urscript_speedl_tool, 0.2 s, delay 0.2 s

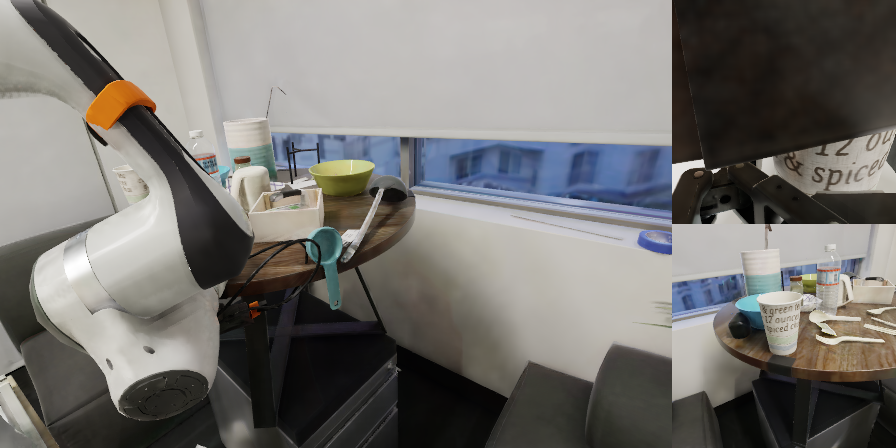R -266 208 534, -30 -7 95, -95 0 -30, 89. Camera 271, -3 38 92, 100 7 0

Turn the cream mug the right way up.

speedl(in_tool([-0.212, -0.004, 0.025, -0.59, 0.39, 0.15]), a=5)
rq_move(1)
